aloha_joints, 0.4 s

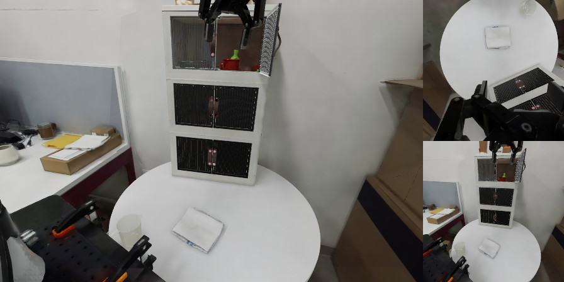R joints -4 -18 -17 -122 5 107 -19, 453 -156 653, 10 14 -99, 5 99 14, 87. Camera 22 -378 624, 80 46 -40, 51 -86 3
[-0.073, -0.311, -0.302, -2.123, 0.081, 1.867, -0.324, 1.00]

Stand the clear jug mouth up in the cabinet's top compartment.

[-0.076, -0.331, -0.266, -2.220, 0.065, 1.947, -0.233, 0.99]
